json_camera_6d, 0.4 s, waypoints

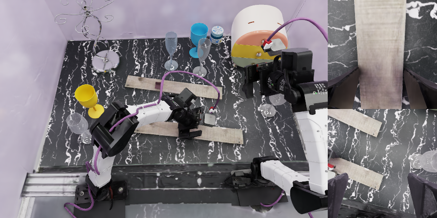R 309 -82 779, -16 -33 93, 97 -23 9, 91. L 122 92 1018, 62 45 64, -14 87 -48, 70. Camera 962, -3 -47 -88
{"right": {"position": [0.309, -0.082, 0.779], "rotation": [-0.186, -0.916, -0.355, 0.969, -0.230, 0.087], "gripper": 0.091}, "left": {"position": [0.122, 0.092, 1.018], "rotation": [0.772, -0.205, -0.601, -0.140, 0.868, -0.476], "gripper": 0.070}}

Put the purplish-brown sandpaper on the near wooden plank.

{"right": {"position": [0.309, -0.082, 0.779], "rotation": [-0.186, -0.916, -0.354, 0.969, -0.230, 0.087], "gripper": 0.091}, "left": {"position": [0.118, 0.073, 0.983], "rotation": [0.776, -0.214, -0.593, -0.127, 0.868, -0.480], "gripper": 0.091}}
